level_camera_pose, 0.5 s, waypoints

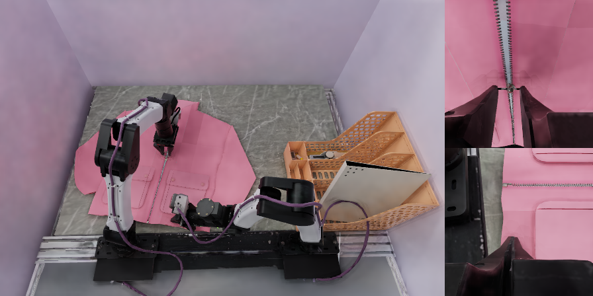R -147 926 264, -93 34 13, 14 0 99, 0. L -200 931 539, -1 100 4, 99 2 -13, 25. Camera 968, 2 86 51, 100 -2 0
R463731316407534513514500599000 L450733385499600504599502487025

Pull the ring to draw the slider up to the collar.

R466737316410542512514500599000 L455733415504593537599501487000
